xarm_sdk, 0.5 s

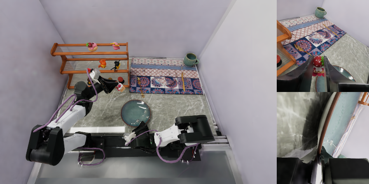R 127 -34 27, 76 34 -55, 50 23 83, 7. L 313 127 254, 60 -79 10, -78 -56 30, 22. Camera -122 8 859, 52 -2 -86, -2 -100 2
right.set_servo_cartesian([126.6, -33.7, 26.8, 123.6, 0.0, 114.4])
right.set_gripper_position(69)
left.set_servo_cartesian([313.1, 127.4, 253.8, 72.2, -71.7, 54.4])
left.set_gripper_position(212)

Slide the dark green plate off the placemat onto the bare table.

right.set_servo_cartesian([125.7, -34.9, 27.1, 124.1, -0.1, 114.8])
right.set_gripper_position(268)
left.set_servo_cartesian([311.9, 125.9, 251.7, 73.0, -72.0, 53.5])
left.set_gripper_position(0)
